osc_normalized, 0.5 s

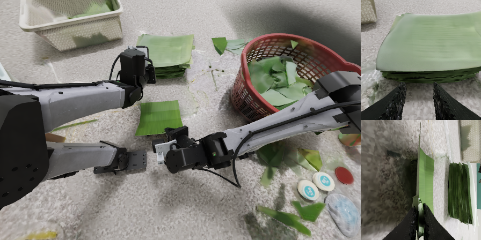R 90 32 90, 69 50 -52, 60 1 80, 9. L 367 101 141, 88 -12 -46, -13 -99 2, 35. Camera -64 24 561, 38 -9 -92, -12 -99 5

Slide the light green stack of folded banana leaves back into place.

[0.262, -0.098, 0.348, 0.011, 0.111, -0.117, 1.00, -0.125, 0.438, 0.386, 0.042, 0.230, 0.022, -0.41]
